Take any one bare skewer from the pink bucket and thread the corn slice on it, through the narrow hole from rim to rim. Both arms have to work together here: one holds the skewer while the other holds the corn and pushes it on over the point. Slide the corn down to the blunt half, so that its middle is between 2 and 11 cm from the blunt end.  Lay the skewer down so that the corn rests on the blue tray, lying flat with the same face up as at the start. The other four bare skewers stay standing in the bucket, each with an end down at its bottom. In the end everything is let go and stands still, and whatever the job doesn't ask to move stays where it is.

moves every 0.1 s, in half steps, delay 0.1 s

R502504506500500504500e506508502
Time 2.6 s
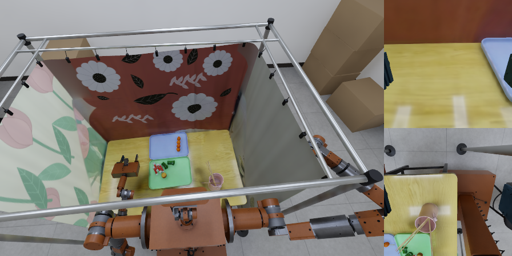C556 R603729327501600503508503400089e661659274 L386796389494535594600498507088e391808250

R512518525495504512500e518526507
R525538544492508524500e533552510
R541564557490512533500e548582509
R560598560486518537500e554608507
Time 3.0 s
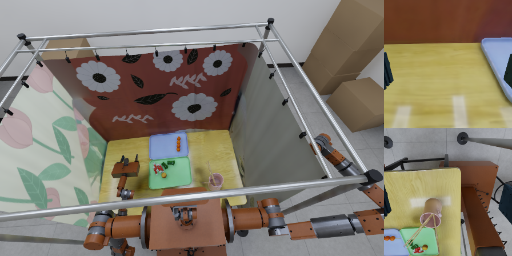C556 R607735334488599500505501400089e666668275 L386796389494535594600498507088e391808250

R579640551482522539500e550626501
R593688526480526537500e545642489
R595732484474528532500e534652476
R587762431470524526500e518654467
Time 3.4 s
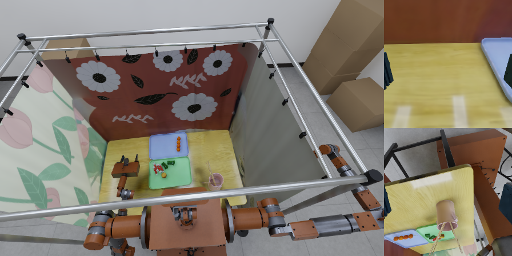C556 R624769343460591492489487401089e676696274 L386796389494535594600498507088e391808250

R568778374465520520500e503650454
R541770324463514516500e489640447
R517748293465508514500e478628442
R493704265461506512500e472600436
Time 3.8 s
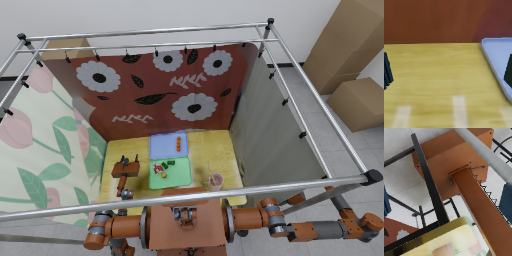C556 R636826315445581478481462409089e676726266 L386796389494535594600498507088e391808250

R479650290469500508500e471578448
R478600336478498505500e475554458
R487552395486498503500e484530475
R497518458e495510492
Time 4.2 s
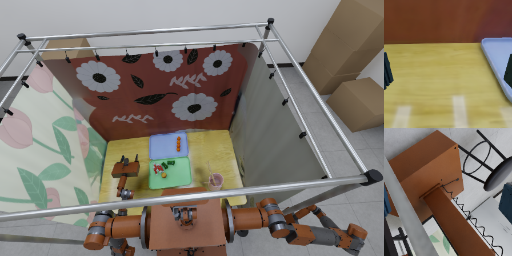C556 R632855276441571462484444419089e671742255 L386796389494535594600498507088e391808250

R505504488
R506500494
R504500492
R504502492
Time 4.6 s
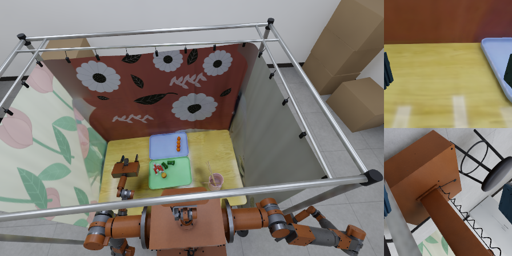C556 R632856274440571462484443419089e670743254 L386796389494535594600498507088e391808250

R506502492
R504500496
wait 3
R483496485504510496500 L516502493488508503500
R464494472510520495500 L533504486476518506500
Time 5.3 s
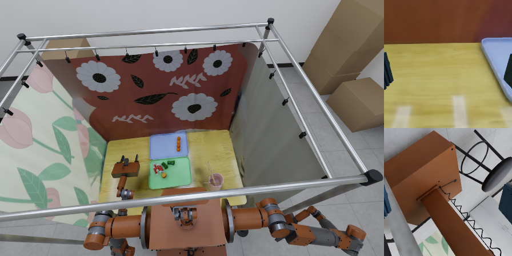C556 R631856274440572464482444419089e670741253 L386796388495537593600498506088e389808252

R443482450512530493500 L547500485469526508500
R426472441517536491500 L555500481461528510500
R418462437513530491500 L557496480459528511500
R413458448511528491500 L561496480459528511500
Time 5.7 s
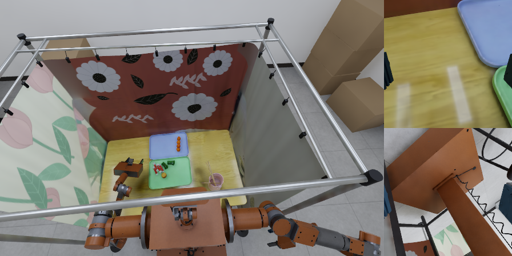C556 R618852266440579488460457419089e671724245 L397799383508563577599503487088e377807270

R408450460510522493500 L570500478457522509500
R408448468508518493500 L576502477455514507500
R409446482508514493500 L586504475454504505495
R410442490506512492500 L590508472452494505495
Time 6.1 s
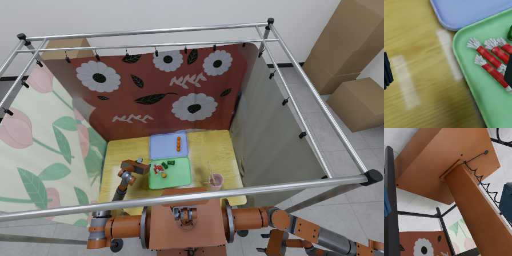C556 R599842260445584505444468424089e668711236 L412802375512587548596502472087e381802301

R412442498508510495500 L592512470456482503494
R410442502512508495500 L592516470460474501500
R415444517516508493500 L588518469464468502494
R416446525520504495500e497542490 L580518469466462502495
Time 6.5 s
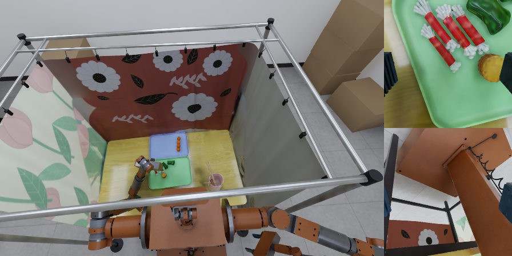C556 R581830261452586517436479426089e669710237 L431806368504599517599498489080e406798317

R432458524518504497500 L566514474474468502500
R450468525514504499500 L549510481482476503500
R475484512508502501500 L525506490490488501500
R492496503 L508502499
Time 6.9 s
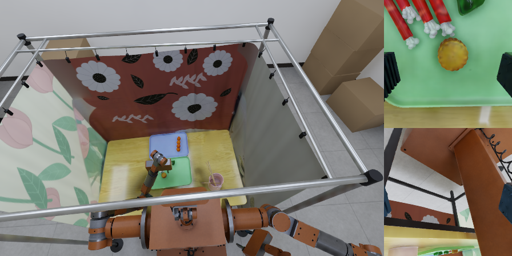C556 R569822266455584529434490426089e667716233 L443808363500600500599500511077e423795318

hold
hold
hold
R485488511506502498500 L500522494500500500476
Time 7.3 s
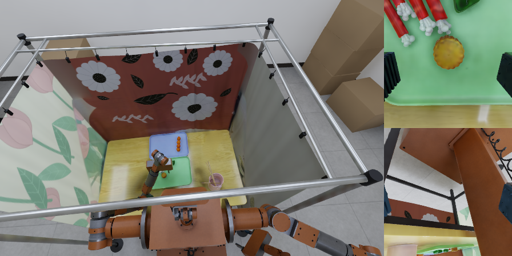C556 R568822266455584529434490426089e666717231 L444808363500600499599500511077e424795317

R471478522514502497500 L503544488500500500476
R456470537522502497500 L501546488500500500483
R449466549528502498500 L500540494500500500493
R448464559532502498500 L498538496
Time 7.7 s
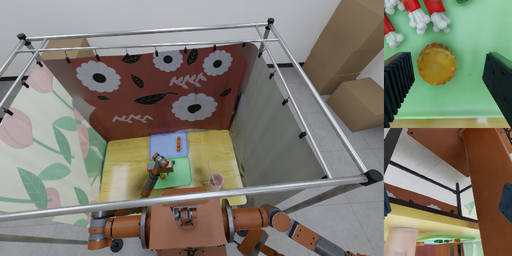C556 R561817273457580541433502426089e661721224 L444816362501600500599499512053e422798313

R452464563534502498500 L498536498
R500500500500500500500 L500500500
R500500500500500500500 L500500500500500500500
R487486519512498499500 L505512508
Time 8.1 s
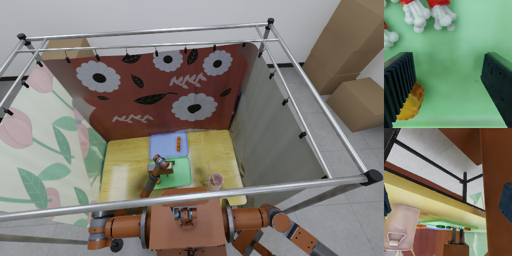C556 R556813280458575552433513427089e655726217 L444819362501600500599500512051e420799310

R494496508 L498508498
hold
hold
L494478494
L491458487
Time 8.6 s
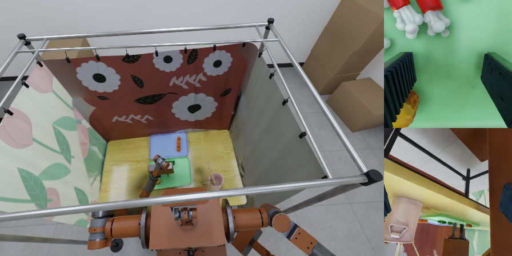C556 R554811282458573554433515428089e653727215 L444820361501600500599499512051e420800310

L476466472500504500506
L459480457500508500506
L457488457500506500507
L460494461498504502505
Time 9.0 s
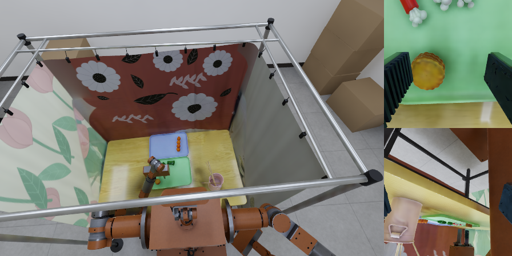C556 R554811282458573554433515428089e653727215 L438813355501600500600499509058e419800310

L479498481
L496500498
hold
hold
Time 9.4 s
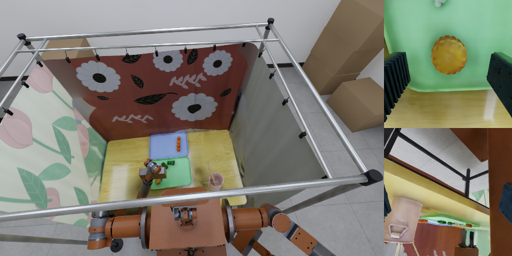C556 R554811282458573554433515428089e652728215 L434813351500600499600500507061e416801308

R484490525512502499500 L500502500500516500500
R471480548524502498500 L500502498500532498500
R458468569536502498500 L498504500500544500500
R449462585544502499500 L500504500502554500500
R444462591546502501500 L498504500502558500500
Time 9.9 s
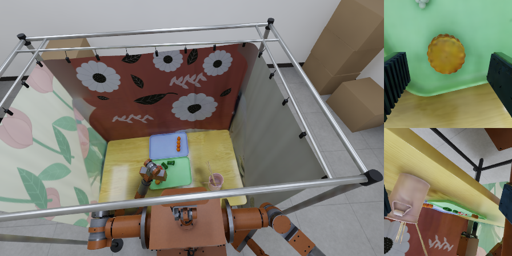C556 R547806293460560569433532433089e645737210 L434814350500600499598499479061e412801310

R444460591548502501500 L496506500500558502500
R444460591548504503500 L498504500500556502500
R442464591548504505500 L498504502500556500500
R444466591548506507500 L498506502500556500495
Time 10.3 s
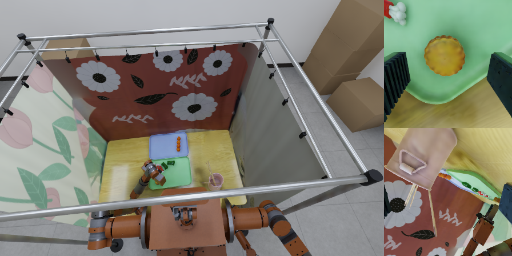C556 R536798313461531587431553450089e633760213 L434815350500600499578499438061e403800313

R444466591548506509500 L496504500500556502495
R453472573538504508500 L496502500500544502500e455488519
R462480556530504508500e459570553 L498502502502532500500e463490516
R480490527516502505500 L496502502502516500500
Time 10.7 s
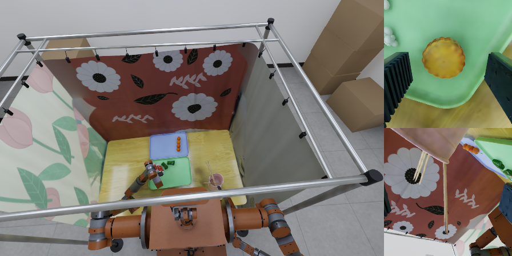C556 R525791329464500593426561471089e623782225 L434816350500600499550499413057e394798316

R496498508
hold
hold
hold
R489494511498504498466 L500514502500500500493
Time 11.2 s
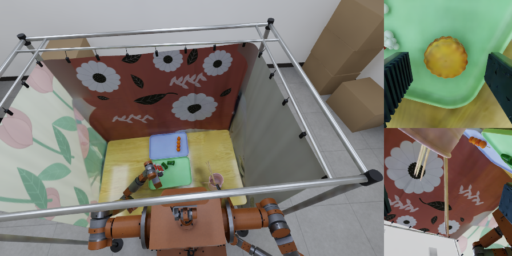C556 R523791332464496593425561474089e620786228 L434816350499600500546500411057e392798317

R481490523496506496466 L498528504500500500493
R485490523498506500463 L496530502
R491494517498504500475 L498528500
R493498518500500500476 L498516500498500502460
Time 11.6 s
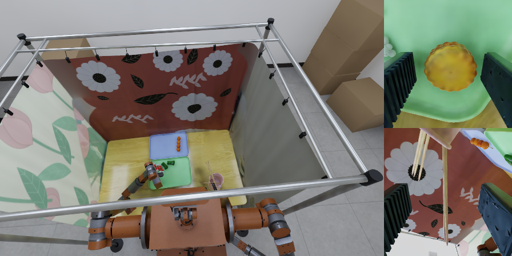C556 R520789335467498595425562476050e613788226 L434821351500600500546500411051e389799315

R493500518500500500484 L498506498498500500460
R495500510500500500493 L500502500500500500460
L500500500500500500462
L500500500500500500462
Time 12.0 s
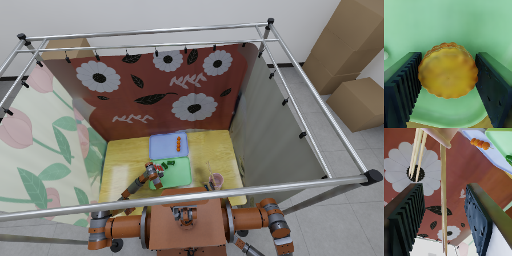C556 R519789338467498595425562475032e610789226 L434822351500600500546500411038e389799314

L500500500500500500462
L500472502
L500444504
L495436518
L484438527
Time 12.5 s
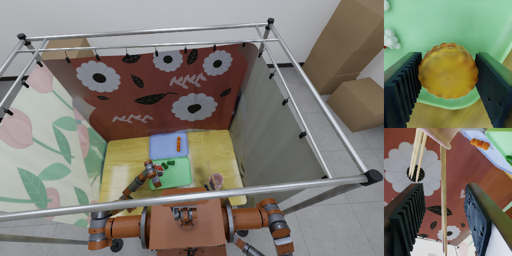C556 R519789338467498595425562475032e610789226 L432815351499600499545499411038e391797318

L461444554502498500490
L443450577502496500490
L430454586502494500490
L426456590
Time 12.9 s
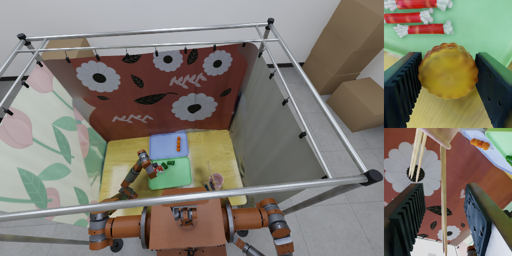C556 R519789338467498595425562475032e610789226 L423803364499600499547500412038e389789329

L424458587500496500490
L424456589500494500490
L439464572
L450472555502496502490
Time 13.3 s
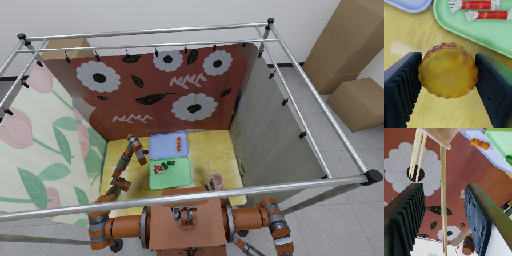C556 R519789338467498595425562475032e610789226 L408795383500600499550499413038e378778339

L474486528
L494496506
hold
hold
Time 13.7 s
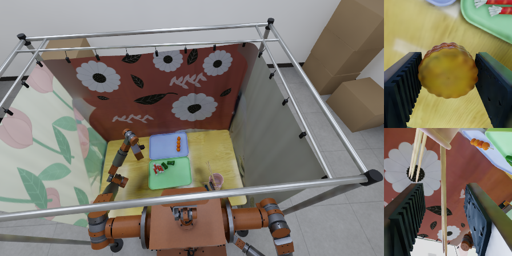C556 R519789338467498595425562475032e610789226 L403792388499600500551501414038e374773341

R500500504500500500481
R497500508500500500481
R500500504500500500478
R500498500500500500485
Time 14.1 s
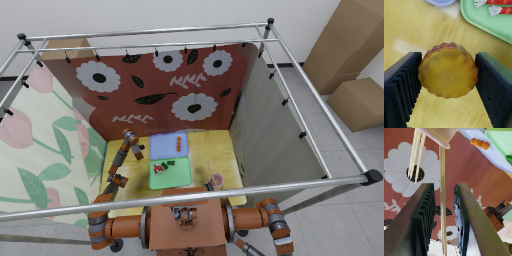C556 R519789338467498594425562475010e610789226 L403792388499600500551501414038e374773341

R500500500500500500495
hold
hold
hold
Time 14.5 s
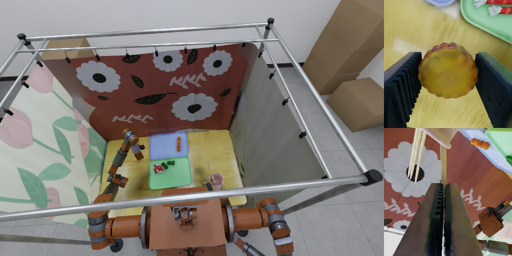C556 R519789339467498594426562475002e610789226 L403792388499600500551501414038e374773341

R498480498
R496460494
R495454492
R495456492
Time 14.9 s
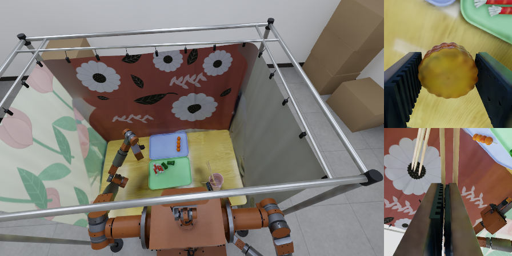C556 R518783338467498594425562475002e608788223 L403792388499600500551501414038e374773341

R497458492
R496458494
R498476496
R500496498
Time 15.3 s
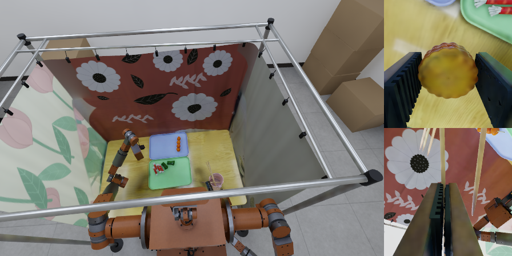C556 R517774336467498594425561475002e603785217 L403792388499600500551501414038e374773341

hold
hold
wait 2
R486482497507488490500
R468464492513476483500
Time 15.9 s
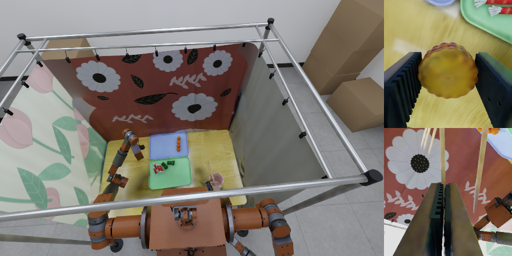C556 R516774336465498594427563474002e603784217 L403792388499600500551501414038e374773341

R463454490517470479500
R459450487519464477500
R461448489519464477500 L500500502
R461448489519466477500
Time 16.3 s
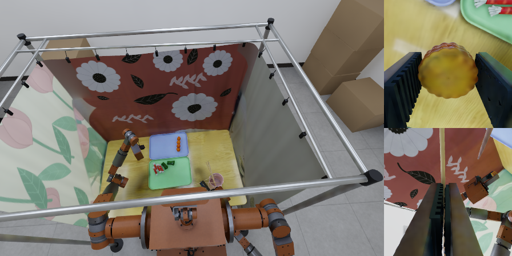C556 R507764333441493580447578467002e601784216 L403792388499600500551501414038e374773341

R464448494519468477500
R462448496519468477500
R445458507523470479500
R425468513527470482500
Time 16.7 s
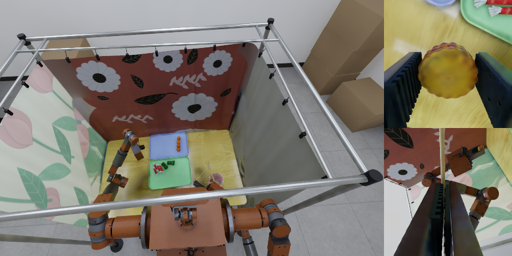C556 R496754329420496560472591469002e580787217 L403792388499600500551501414038e374773341

R412498531523482489500
R405526544520494497500e450530561
R405546542514500503500e470516536
R411556544510506505500
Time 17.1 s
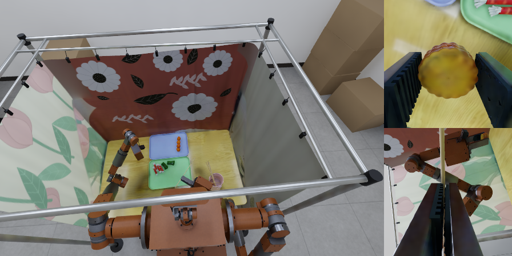C556 R477756337414493551481596481002e568799237 L403792388499600500551501414038e374773341

R409562542512506505500
R409562542512506507500
R415562551510508503500
R420558559510510501500
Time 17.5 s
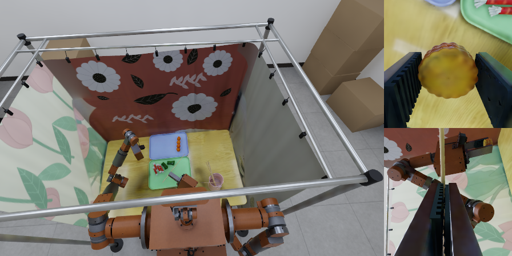C556 R458769348418484555475596491001e568805252 L403792388499600500551501414038e374773341

R427550574508514497500
R435550582509514489500e483506647
R450536593505518490500 L502500500
R459530604503522488500
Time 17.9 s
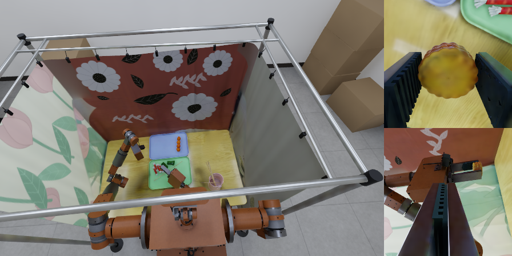C556 R444780365425484564478597498000e568810282 L403792388499600500551501414038e374773341

R471522608501526486500
R479518611499526484500
R483518611497526486500e399466508 L521500513
R485518613497526486500e406460528 L541500525
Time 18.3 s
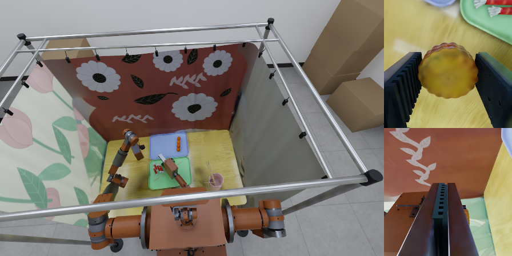C556 R438786389437492578490599502000e549805288 L404792388499600500551500414038e375772342

R486514595497522488500 L547500525
R487508575499518490500 L545500525
R491502540500510496500 L523498513
R496496508 L506498502
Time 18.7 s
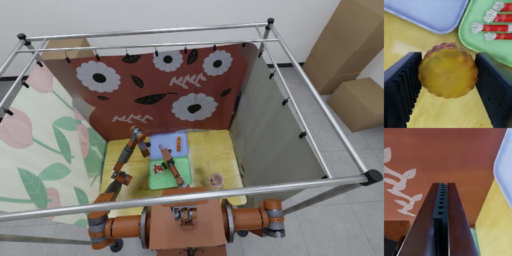C556 R436789408450498587498600501000e535798295 L413793393499600500550500414038e381770345

hold
hold
hold
R505486488504500502525 L485524491
R511472479510500505525 L469548482
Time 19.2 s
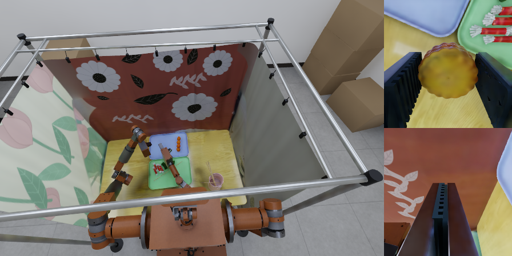C556 R436788408451497587498600502004e535798296 L413793393499600500550500414038e381771345

R514468475512498505540 L457564475
R516468475510498505530 L454570473
R509484487506500504518 L457570475
R502498496502500500506 L465570478
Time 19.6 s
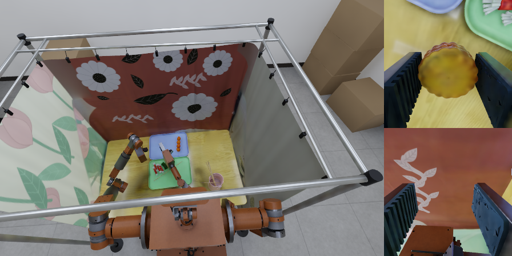C556 R439782403450489586494599509047e540801295 L404806389499600500551501414038e373778336

L479566485
L492560494
L498542498
L498526496
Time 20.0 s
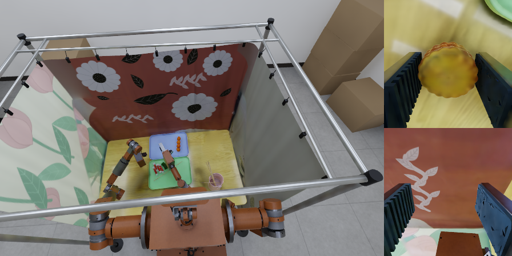C556 R439782403450489586494599510050e541801296 L401819387499600500551501414038e369784328

L498518498
L500514498
L500506500498500500522
L500500500500500500522
